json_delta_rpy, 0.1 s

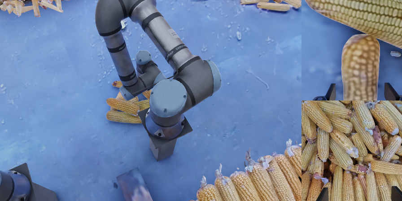R 368 -368 843, 46 -1 -89, 0 -100 1, 87. L -371 386 37, 0 0 -100, 21 -98 0, 71. Camera 327 82 1410, -40 20 -90, 44 90 0

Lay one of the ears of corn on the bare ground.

{"right": {"grip": 1.00}, "left": {"position": {"x": 0.0, "y": 0.0, "z": -3.0}, "grip": 0.80}}
